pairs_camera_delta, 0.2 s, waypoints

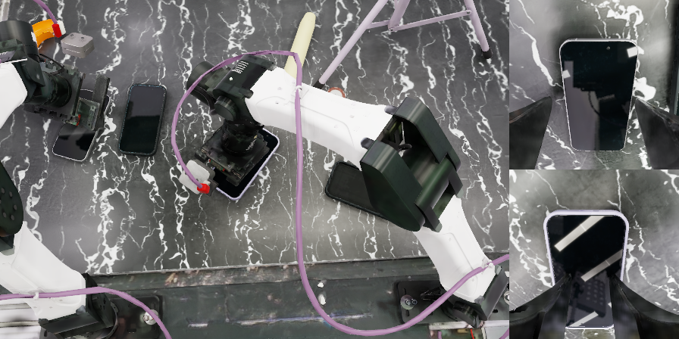R -32 -15 816, -22 57 79, -81 -56 18, 39. L -344 -108 855, 13 -6 99, 96 27 -11, 89. Camera 798, -1 -32 -95

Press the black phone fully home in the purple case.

R: position x=+7 y=+8 z=+24 rotation rx=+0.0 ry=+1.9 rz=-0.6 grip=-1 | L: position x=+0 y=+3 z=+2 rotation rx=-0.4 ry=+0.1 rz=+0.3 grip=+1
